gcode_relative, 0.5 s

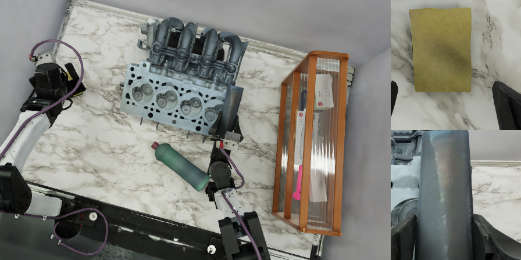R 438 -153 159, 99 2 11, 2 -100 1, 50. L 418 425 87, 54 42 -73, 60 -80 -1, 87. Camera 249 -94 1072, 13 4 -99, 25 -97 0

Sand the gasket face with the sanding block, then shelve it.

T1 G91 G1 X4.3 Y20.6 Z-6.8 A0.1 B0.1 C-0.1 S29.6
